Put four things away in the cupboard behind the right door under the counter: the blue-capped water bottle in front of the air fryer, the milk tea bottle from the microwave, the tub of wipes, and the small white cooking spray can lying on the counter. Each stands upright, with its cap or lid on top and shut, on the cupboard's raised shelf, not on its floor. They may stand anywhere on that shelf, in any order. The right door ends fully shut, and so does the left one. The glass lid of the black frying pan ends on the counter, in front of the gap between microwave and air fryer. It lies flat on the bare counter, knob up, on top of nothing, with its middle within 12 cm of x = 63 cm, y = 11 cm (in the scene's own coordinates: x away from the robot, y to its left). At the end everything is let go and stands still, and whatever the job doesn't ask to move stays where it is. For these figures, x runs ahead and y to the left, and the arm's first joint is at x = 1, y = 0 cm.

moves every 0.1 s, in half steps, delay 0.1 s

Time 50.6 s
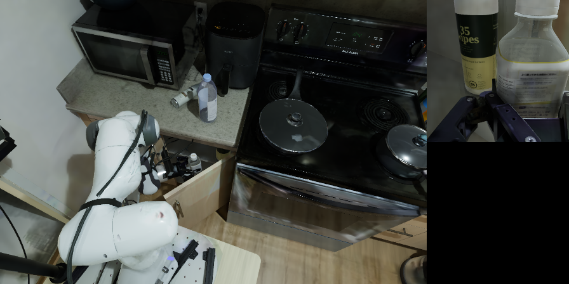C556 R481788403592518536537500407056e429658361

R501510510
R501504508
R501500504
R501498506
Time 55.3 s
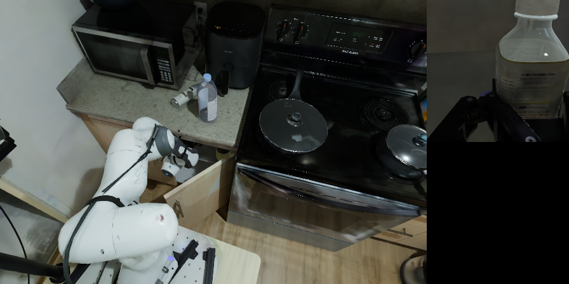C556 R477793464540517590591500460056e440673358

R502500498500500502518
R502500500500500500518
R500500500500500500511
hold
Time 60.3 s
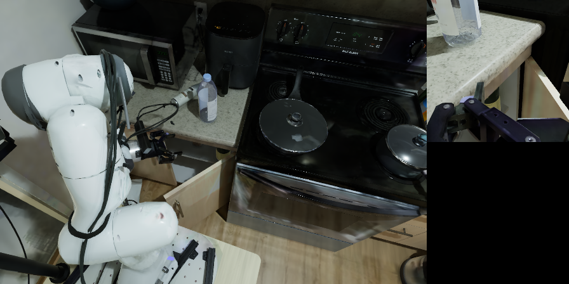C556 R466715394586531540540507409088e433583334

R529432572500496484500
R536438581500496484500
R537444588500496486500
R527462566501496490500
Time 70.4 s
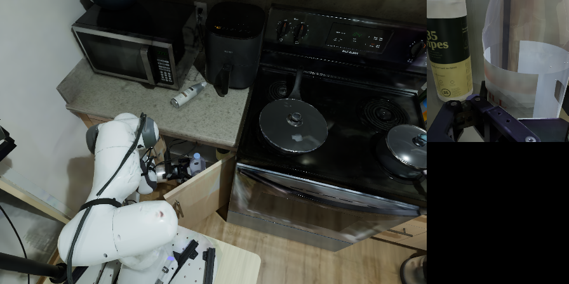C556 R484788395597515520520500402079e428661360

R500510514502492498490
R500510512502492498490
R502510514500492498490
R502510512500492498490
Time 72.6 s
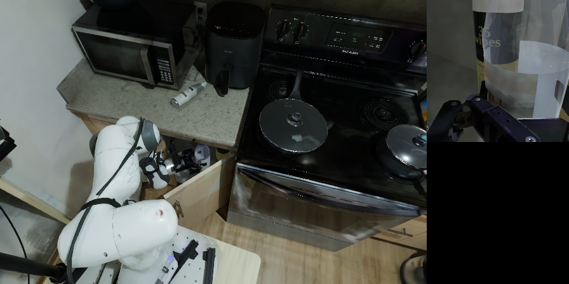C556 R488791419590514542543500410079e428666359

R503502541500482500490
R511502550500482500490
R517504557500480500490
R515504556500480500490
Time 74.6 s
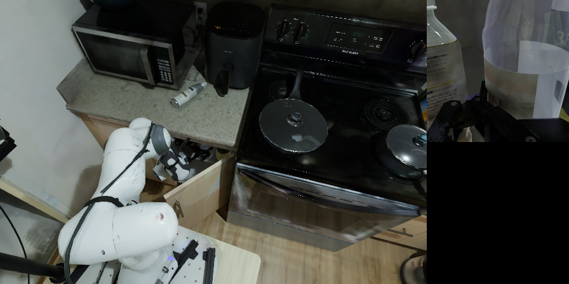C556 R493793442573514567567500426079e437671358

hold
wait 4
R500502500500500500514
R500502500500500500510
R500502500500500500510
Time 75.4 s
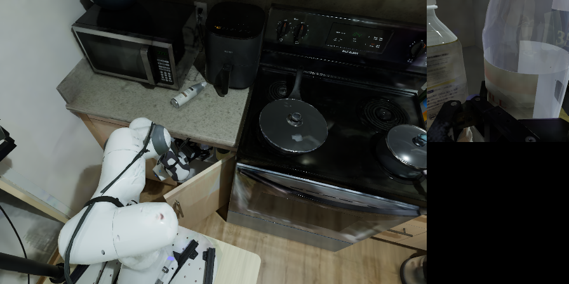C556 R493794442573515566567500426084e437671358

hold
R502498502
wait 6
R480496481498502502500
R461494460497504504500
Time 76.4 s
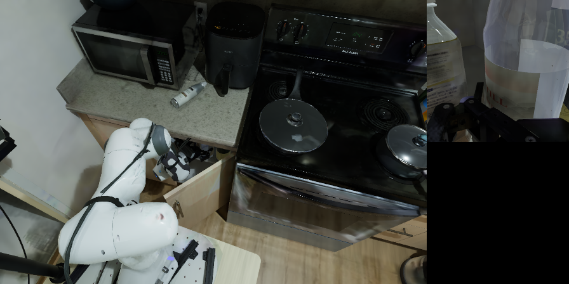C556 R492794441573515566567500426088e436670359

R454490439495510507500
R460488434493514507500
R480492453493512507500
R489492450491516507500
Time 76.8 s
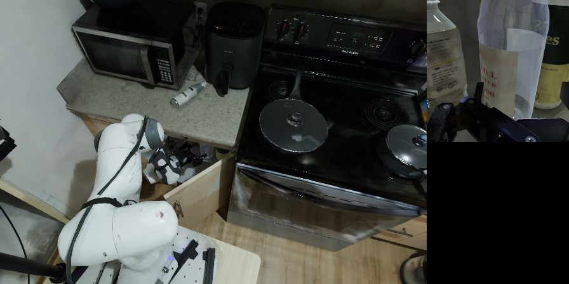C556 R484793430577521560562500421088e432663360

R493496434488522511500
R489496444489518509500
R483492449489514509500
R478498439488514513500
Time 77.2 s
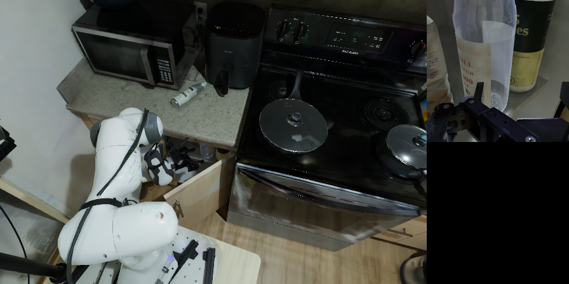C556 R481793417583532547550497414088e432654362

R471494432486514512500
R466484439486508512500
R459484442484504514500
R457480442484504516500
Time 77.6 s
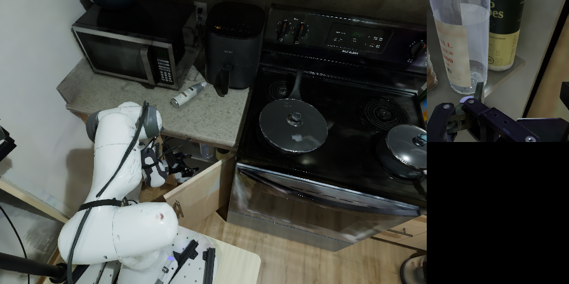C556 R473791404581544539546492412088e433644362

R457472448486502516493
R454468453486500516493
R452464453486498516495
R469476472490498511500
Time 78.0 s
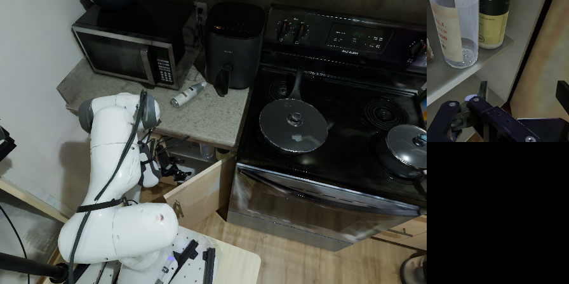C556 R465786396576555535548489413081e433633362

R460466466488498515500
R439454456483496520500
R425422456481496524500
R434416467483498522500
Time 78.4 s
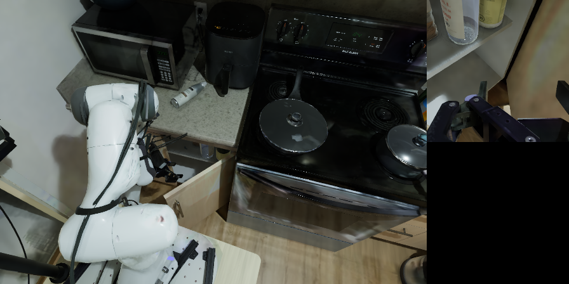C556 R453776389567567530552486416081e436618358

R440420482482500526500
R443414490482500528500
R449400503482498530494
R455398508484498530494
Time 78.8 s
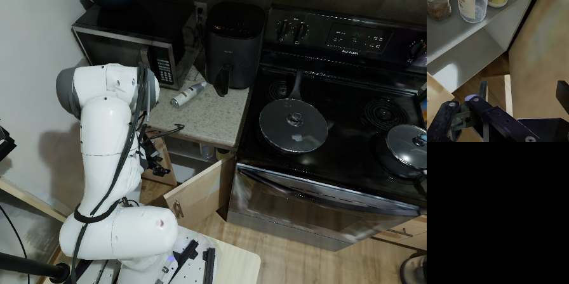C556 R440758388552583522556487418079e442597348

R464400513486496532500
R470398516488494533500
R479398521492492533500
R482398526494490533500
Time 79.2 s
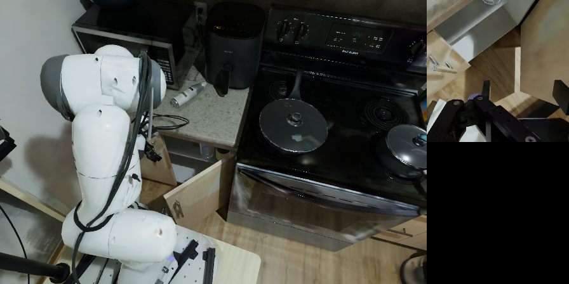C556 R434737394530594517561495421075e450581333

R494412533496490532494
R503424539500492530494
R512442548502492527495
R517452557503492525500
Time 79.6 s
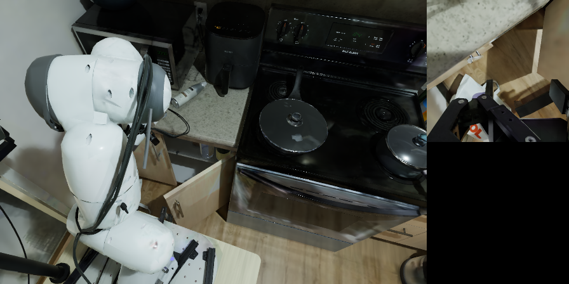C556 R434721403508598519566509425069e456574322

R522464559501492520500
R523474558499494520500
R525482556499494520500
R516488534500496512500
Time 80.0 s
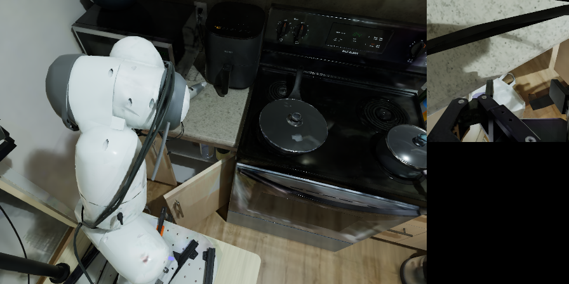C556 R440714416493598520567520428069e465575321

R518488533500496512500
R519484541500494516500
R538480562501492522500
R525494536500494516500
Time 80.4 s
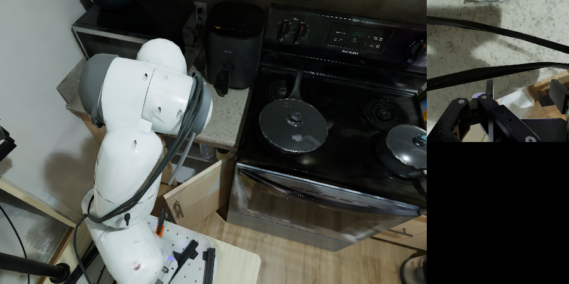C556 R446711426481596521567528431069e475579322

R514492530500494516500e544526504
R521484539502494518500e548532502
R543480556502494527500
R549490553502492529500
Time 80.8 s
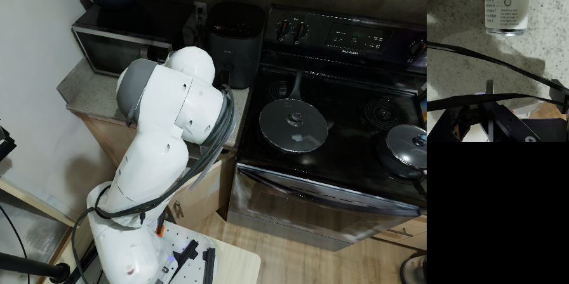C556 R452709435468592521564538433069e488588323

R538488547502490527500
R528484544501492522500
R517488526502496514500
R513494520502496512500
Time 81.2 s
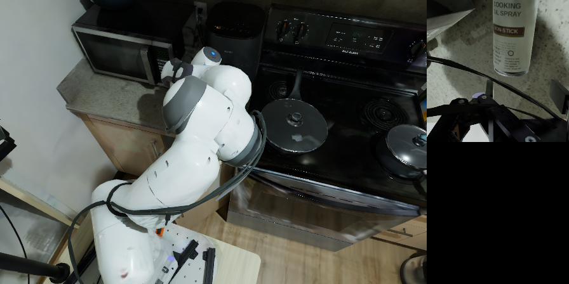C556 R460708443452585521560549437069e501600324

R512492518502496512500
R519492521502496512500
R516494516501496510500
R507494511501498508500e525534497
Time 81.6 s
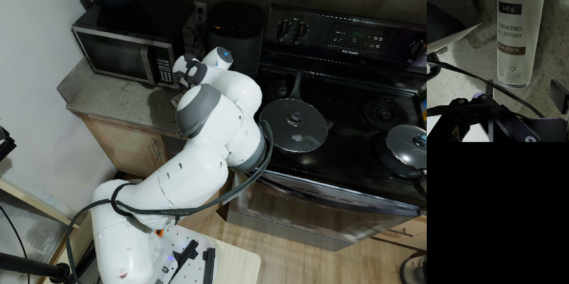C556 R464707447445581521558554439069e506607325

R504492513501498506500e525536495
R511496510501498504500
R509496507501498504500
R505492511501498504500
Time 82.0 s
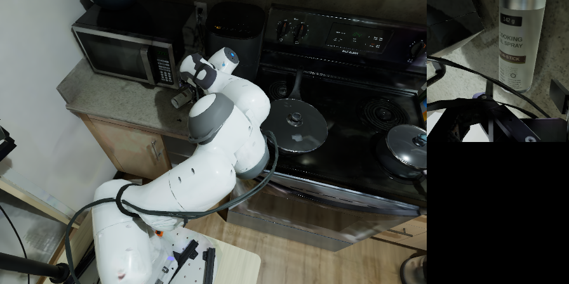C556 R466707449442579521556557440069e510613324

R503494508e514526498
R501498504e512524498
hold
R498496498
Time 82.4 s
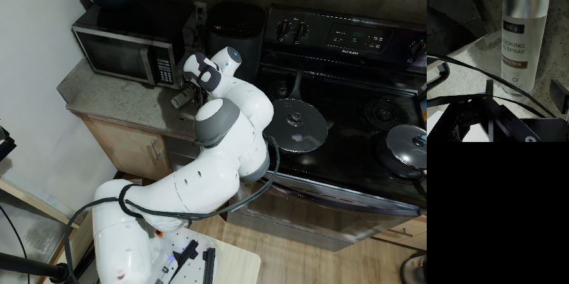C556 R466707450441578521555558440069e511616324

R496494497
R498496498
hold
hold
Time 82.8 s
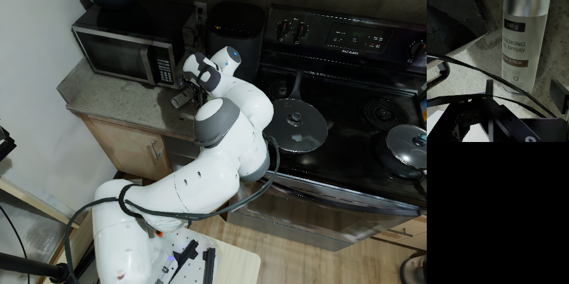C556 R466706450441578521556558441069e510615326

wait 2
R491512505489498492500
R484524512480496483500
R480532526479496477500
R482534530483498480500
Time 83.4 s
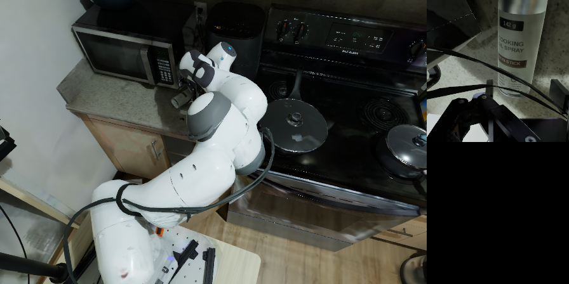C556 R462709452448585511562546436069e506615330

R496538516491500491500
R500532512
R499526508
R499514508
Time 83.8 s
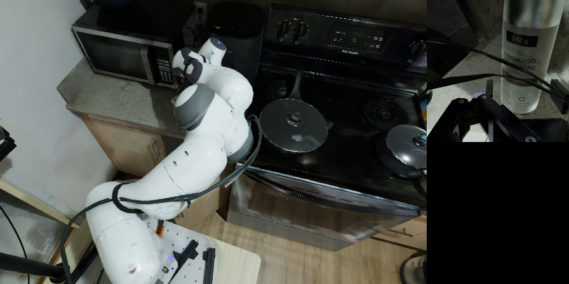C556 R461716454451587508563541434069e501616337

R497510510
R499512510
R497518508
R497518510
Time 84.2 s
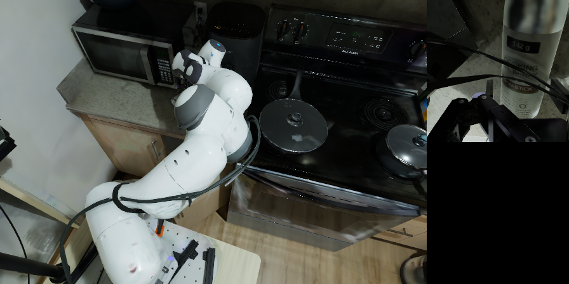C556 R461718455451587508563541434069e501618338

R497518510
R497514508
R499508506
R501504504
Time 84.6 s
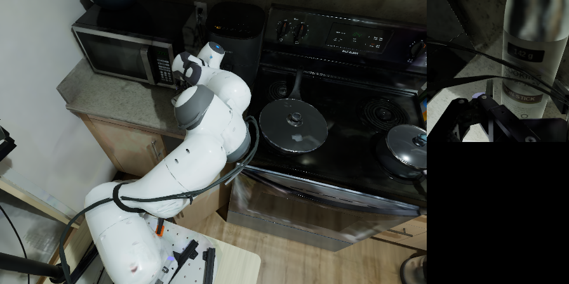C556 R460720456451587508563541434069e500620339

R501502504
hold
hold
hold
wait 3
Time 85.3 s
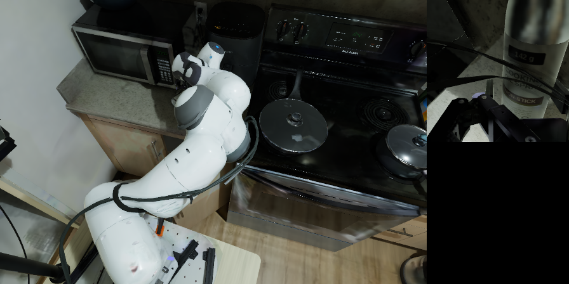C556 R460720456452587508563541435069e500620339

hold
R500500500498500500460
R500500500498500500460
R500500500500500500460
R500500500500500500460
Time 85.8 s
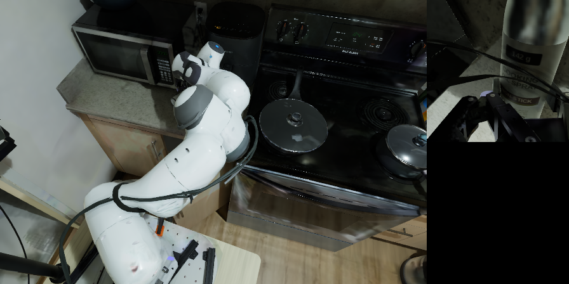C556 R460720456452587507564541434053e500620340

R500500498500500500460
R500500498500500500460
R500500498500500500460
hold
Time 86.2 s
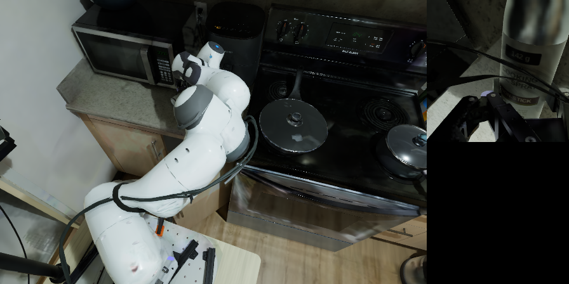C556 R460720456452587508563541434053e500618338

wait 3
R506474489
R513448480502502498490
R508440471505506493490
R496454467510510487490
R476478465517514482490
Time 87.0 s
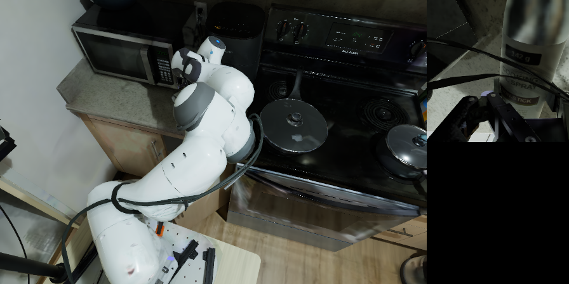C556 R461710450459590514563540433053e499606331

R473482460521518477490
R474486454522520475490
R472490454522522475490
R472492452522520475490
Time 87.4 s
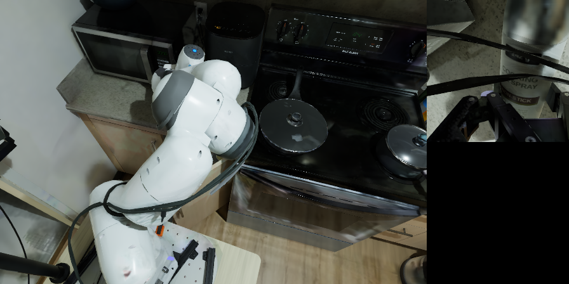C556 R456708442475592530561539431053e491591325

R473492444521518477490
R478492441517514480490
R484492441512512483490
R488496442506510485490
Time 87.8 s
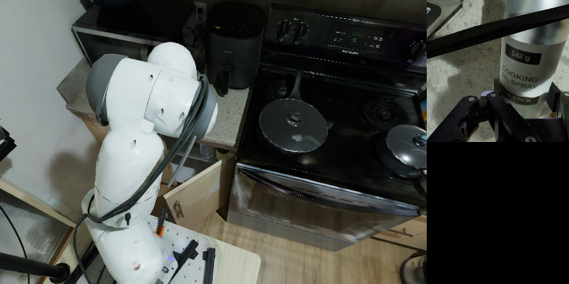C556 R451707428493591542559538429053e470577321

R488496442502510486490
R488500440498510486490
R492504440498508486490
R496514443496510481490
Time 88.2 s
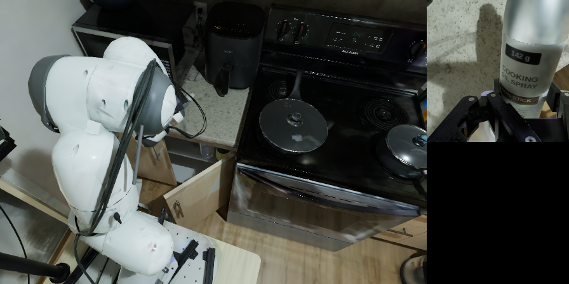C556 R449708415505591540558530425053e456571316

R497520445495512479490
R496528453495512477490
R496534453495512477490
R501542460497512475490
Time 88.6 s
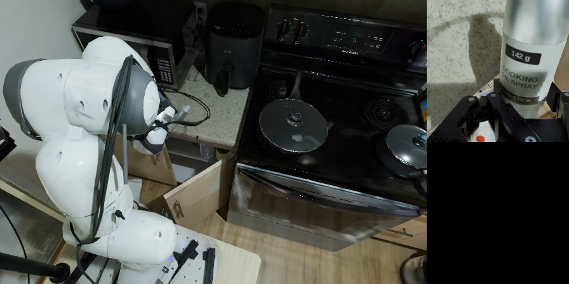C556 R448715402522591535555517419053e451570315

R501548466497512475490
R501552474499512476490
R503554476501512476490
R504556482503510476490
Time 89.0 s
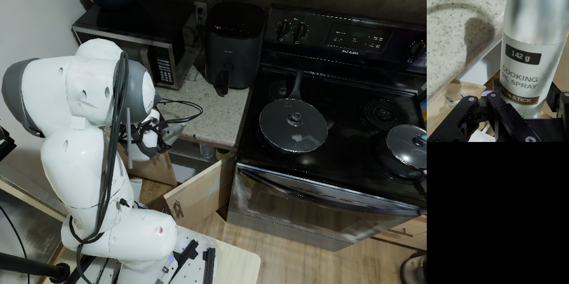C556 R449727393541586529550506414053e447573322

R506558483503510476490
R510560489505508478490
R509560493505508480490e466548560
R512560498506506483490e464554560
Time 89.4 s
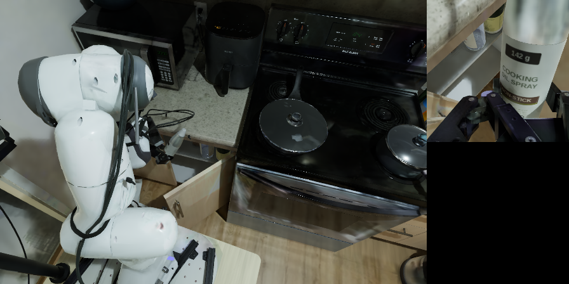C556 R452740388556578527544500410053e443582334

R514560502506506483490
R518562504508504483490
R521564507508504485490
R521562511508502485490
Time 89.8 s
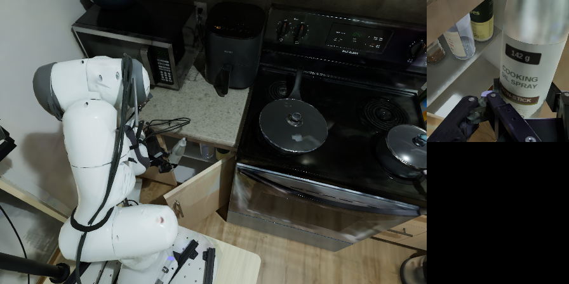C556 R456753386566570528541498409053e437594345

R520560513508502487490
R522560517510502487490
R524562519510500487490
R525560524508500487490
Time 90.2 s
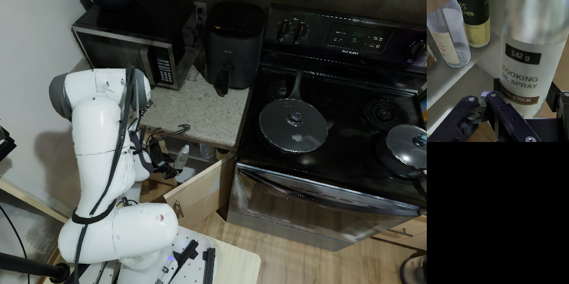C556 R461766387572562530539499408053e434609354

R523560525508500489490
R524558529508502489490
R524558531508502487490
R520558535508500487490
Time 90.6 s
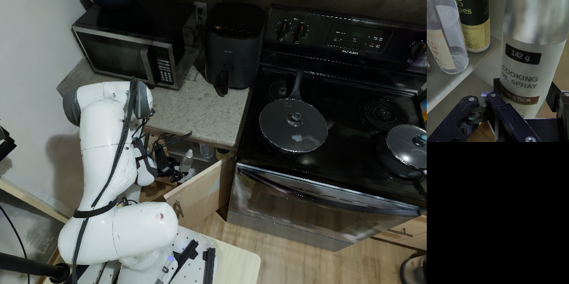C556 R467779391577555532538499408053e431625359

R518558535508502487490
R516558534508502485490
R516558534508500483490
R505534523506500489490
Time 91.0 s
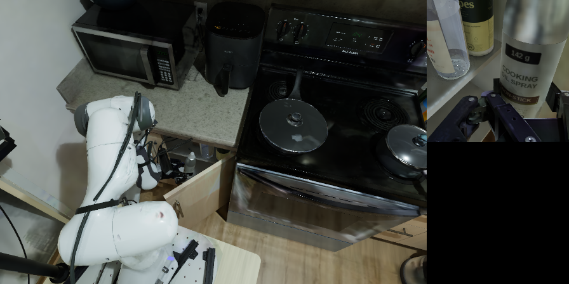C556 R471791397583545534538500407053e429641361

R503528521506500489490
R505526525506498489490
R507538523506498487490
R502526512503498492490
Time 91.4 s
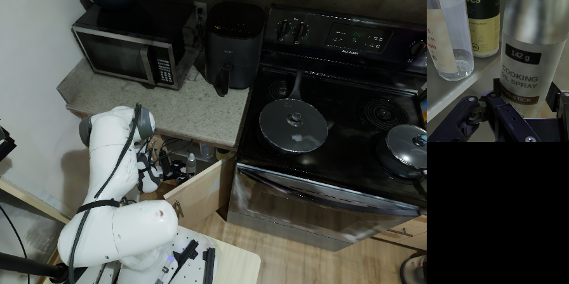C556 R472799399585538536539500408053e427654360

R500510518503498492490
R502508518503498492490
R502518514505498493490
R498516512505498495490
